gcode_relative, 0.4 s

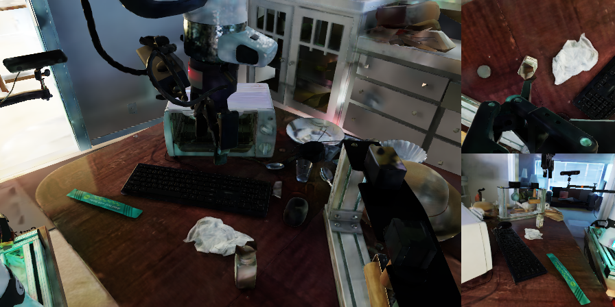R 415 -74 347, -7 3 -100, 15 99 2, 88. Camera 200 -473 655, 45 69 -57, 84 -54 0

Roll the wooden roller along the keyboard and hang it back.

G91 G1 X28.2 Y-51.9 Z5.3 A-0.1 B-0.9 C9.6 S87.6
